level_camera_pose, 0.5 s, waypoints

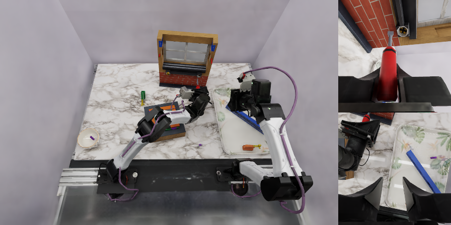R 316 714 460, -16 66 73, 98 1 21, 43. L 207 838 639, 8 15 99, 25 -96 12, 19. Camera 949, 0 87 50, 100 0 0
R579678365484566573598501521043 L552709410508515599525404512019

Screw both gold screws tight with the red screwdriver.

R579678365485567573598500521042 L553702411510508599510401507000
